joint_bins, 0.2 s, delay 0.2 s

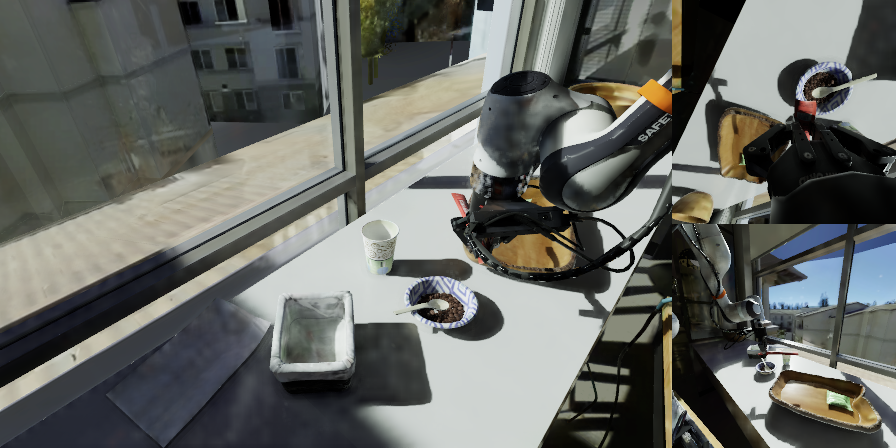R joints 23 -3 -30 -149 -25 150 73, 446 -69 160, 6 -19 -98, 85 52 -5, 18. Camera 333 566 645, 48 -67 -56, -83 -55 -7

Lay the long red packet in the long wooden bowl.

120 128 122 126 127 130 128 0
